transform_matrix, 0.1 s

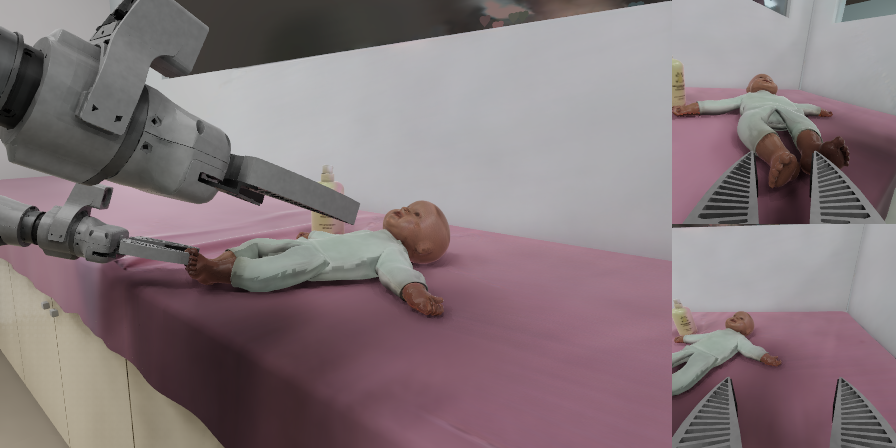R 329 -261 202, 92 0 -40, -1 -100 -1, 119. L 446 167 49, 70 -68 -21, -67 -73 14, 65. Camera 17 -610 275, 71 68 -20, 69 -72 0
right matrix: 0.400 -0.008 0.916 0.329 -0.017 -1.000 -0.002 -0.261 0.916 -0.015 -0.400 0.202; gripper: 0.119
left matrix: 0.244 -0.672 0.699 0.446 -0.043 -0.727 -0.685 0.167 0.969 0.137 -0.207 0.049; gripper: 0.065

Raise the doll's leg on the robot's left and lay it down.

left matrix: 0.250 -0.667 0.702 0.459 -0.048 -0.732 -0.679 0.158 0.967 0.136 -0.215 0.043
